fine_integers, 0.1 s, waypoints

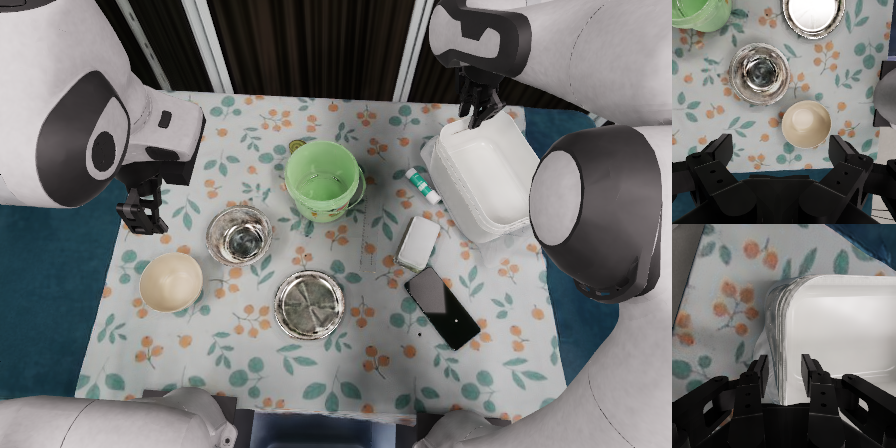R 625 -241 138, -15 -7 -99, -87 -46 17, 30. L 320 254 289, -5 1 -100, -100 1 5, 85. Camera 80 7 838, 37 1 -93, 8 -100 2
62494,-24103,13797,25636,-15525,-1397,3040,31958,25365,28853,21910,-22125,-608,8495

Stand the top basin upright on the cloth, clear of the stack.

62313,-24152,14286,25591,-15740,-1262,0,31956,25365,28852,21909,-22125,-609,8496
